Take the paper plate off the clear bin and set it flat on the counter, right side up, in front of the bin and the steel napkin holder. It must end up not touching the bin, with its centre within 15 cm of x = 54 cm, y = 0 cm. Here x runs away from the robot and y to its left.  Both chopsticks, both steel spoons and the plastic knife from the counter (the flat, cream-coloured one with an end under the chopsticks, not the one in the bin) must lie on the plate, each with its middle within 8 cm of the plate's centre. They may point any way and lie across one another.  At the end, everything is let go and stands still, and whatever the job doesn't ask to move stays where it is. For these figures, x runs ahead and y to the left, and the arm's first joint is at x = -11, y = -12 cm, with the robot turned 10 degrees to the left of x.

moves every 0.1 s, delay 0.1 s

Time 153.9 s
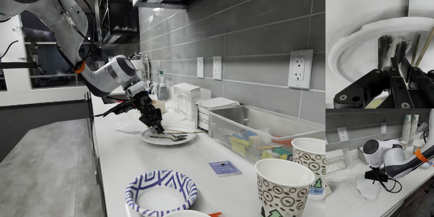C513 R498571453549583472550499586018e409456384

R499498499
R500490499
R500483499
R500473498
R499465496
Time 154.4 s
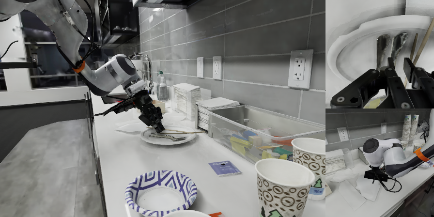C513 R498569454549583473550498587022e409455383

R500460492501501504540
R500459489503501508540
R503459485506501513540
R505461481508501518540
R506463478510501520540
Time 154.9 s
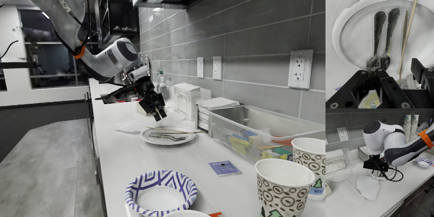C513 R499555454543588478550497586050e410449377

R505464478511501522534
R503464480511500522524
R501464482511500522514
R501465484511500522505
R501465485511500522500
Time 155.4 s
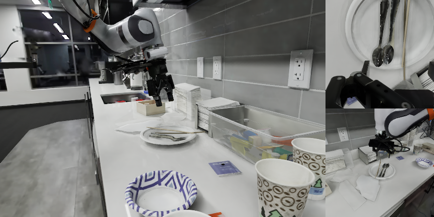C513 R504540446514599495552497586089e416443365

R500477489507500515500
R498488494503500509500
R494498498500500505500
R491503501498500503500
R493504500498500503500
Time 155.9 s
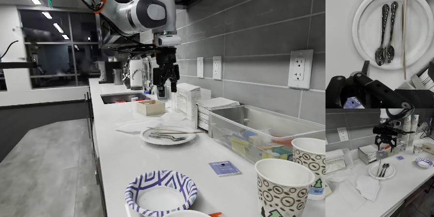C513 R505533444503600502551496586089e418442361

R496503498498501502500
R499502497
R501502498
R502501499
hold
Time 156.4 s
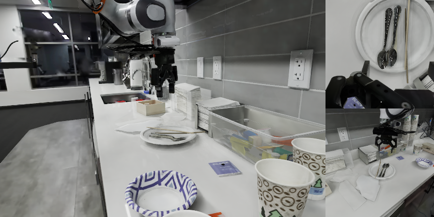C513 R504534443501600501551499586089e418442361

hold
hold
hold
hold
hold
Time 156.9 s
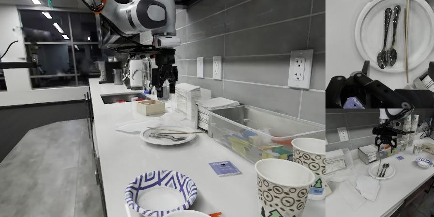C513 R504534444501600501552499586089e418442361

hold
hold
hold
hold
hold
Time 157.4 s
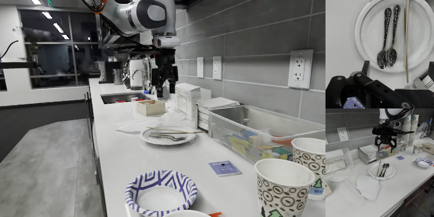C513 R504534444501600501552499585089e418442361

hold
hold
hold
hold
hold
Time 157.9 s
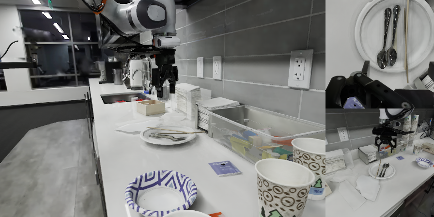C513 R504534444501600501552499585089e418442361

hold
hold
hold
hold
hold
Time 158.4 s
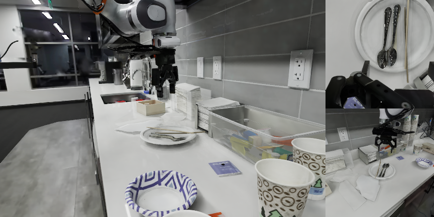C513 R504534444501600501552499586089e418442361

done
